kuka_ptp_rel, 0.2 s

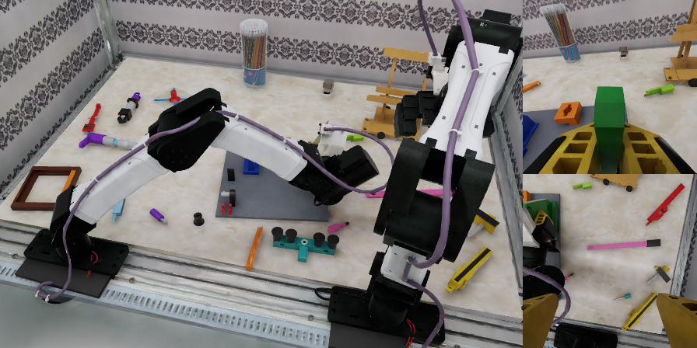R joints -15 66 77 -78 -10 -24, 234 -337 249, 41 7 -91, 18 -98 1, 92. L joints -65 144 106 -16 -73 -43, 350 -133 79, 95 20 -23, 17 -97 -15, 12. Camera -433 -181 755, 69 17 -70, 23 -97 -1

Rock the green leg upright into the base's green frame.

R: GRIP(93.0)
L: PTP_REL {A1 0.09, A2 -0.97, A3 -2.33, A4 2.45, A5 0.25, A6 -0.60}
L: GRIP(0.0)
